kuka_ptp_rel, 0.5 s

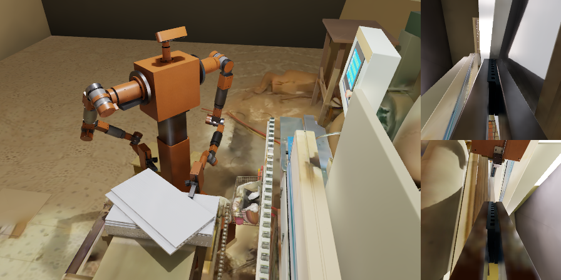R joints 54 -90 -147 -66 -133 86 39, 35 -161 91, 99 -11 1, -1 0 100, 0. L joints -80 -94 145 -82 141 1 -40, 335 -144 96, 56 -81 -17, -9 14 -99, 0. Camera 1233 -819 1195, -62 55 -56, 67 75 0

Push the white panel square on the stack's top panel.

R: PTP_REL {A1 -1.57, A2 2.78, A3 3.06, A4 -2.93, A5 -1.03, A6 -1.93, A7 2.17}
L: PTP_REL {A1 -0.41, A2 -3.98, A3 -0.15, A4 3.76, A5 1.05, A6 0.33, A7 1.05}
